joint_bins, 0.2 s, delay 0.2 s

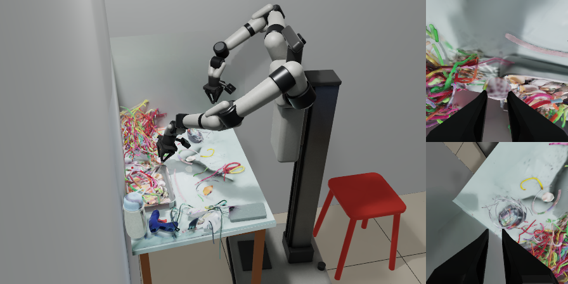R joints -66 99 -79 -124 -29 -30 -55, 266 -314 215, 0 0 -100, 61 79 0, 21. L joints -58 1 -80 -59 -49 -5 -55, 528 -56 78, 35 3 -94, -31 95 -8, 29. Camera 453 1585 1280, -8 -82 -56, -100 9 0

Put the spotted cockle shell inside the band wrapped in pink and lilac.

128 128 128 128 128 128 128 61 135 113 117 118 126 149 118 71
